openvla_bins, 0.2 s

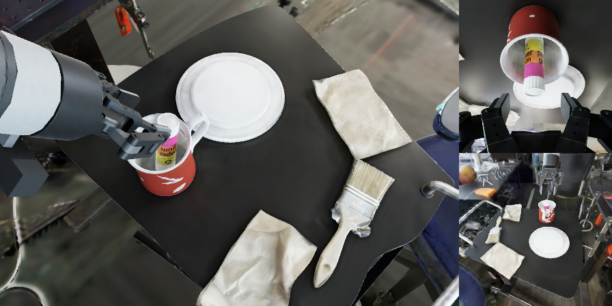R -104 -43 441, 39 5 92, -68 -66 32, 55. Camera 541, 0 -45 -89

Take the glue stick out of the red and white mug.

128 128 130 128 128 128 166
